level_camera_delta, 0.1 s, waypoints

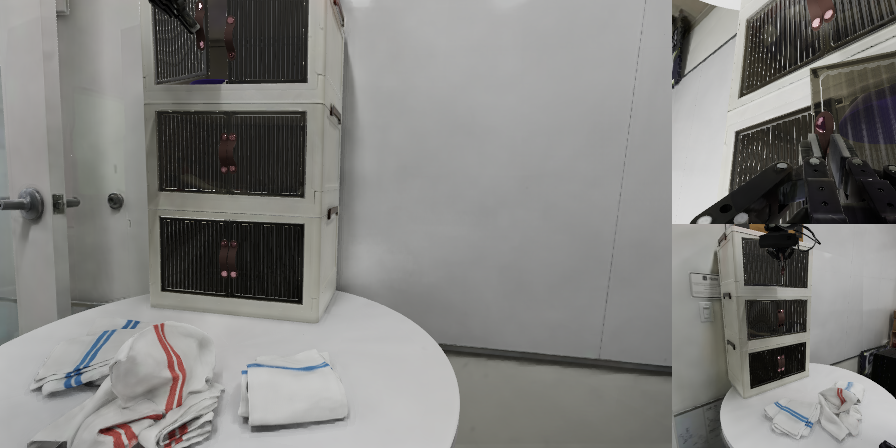R -318 -324 741, 58 67 46, -61 -1 79, 12. Camera 347, 0 12 99, 100 -3 0

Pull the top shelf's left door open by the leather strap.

R487502486500500499488
